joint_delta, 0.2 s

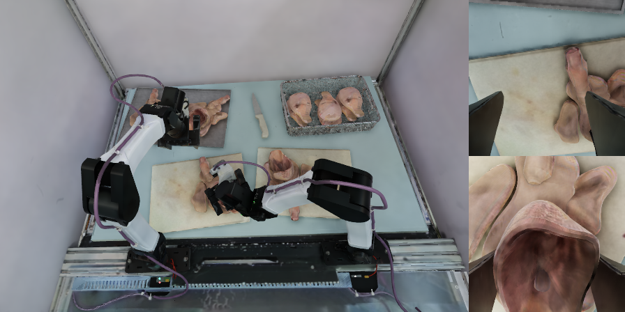R joints 71 110 53 14 27 24, 211 94 29, 66 47 -59, 57 -82 -2, 83. L joints -14 95 76 -48 -6 -10, 351 226 136, 42 -2 -91, -5 -100 0, 83. Camera -200 16 931, 53 4 -85, -2 -100 -6

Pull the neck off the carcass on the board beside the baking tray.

R498510490519494491500
